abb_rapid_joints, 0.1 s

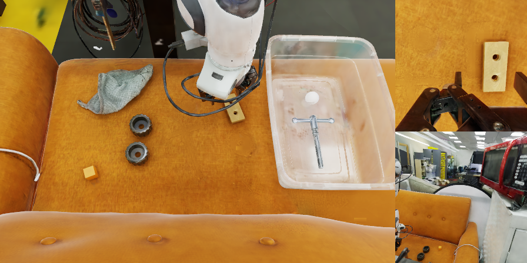R joints 13 67 5 -121 -14 179 12, 365 173 83, -16 4 -99, -27 96 8, 67. Camera 772 103 674, -46 0 -89, 1 100 0
MoveAbsJ [13.2,67.5,5.5,-120.5,-13.7,179.4,12.0], vmax, fine, tool0;
g_MoveTo 66.8;

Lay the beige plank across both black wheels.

MoveAbsJ [12.8,68.1,5.7,-120.1,-13.8,179.5,11.5], vmax, fine, tool0;
g_MoveTo 67.3;
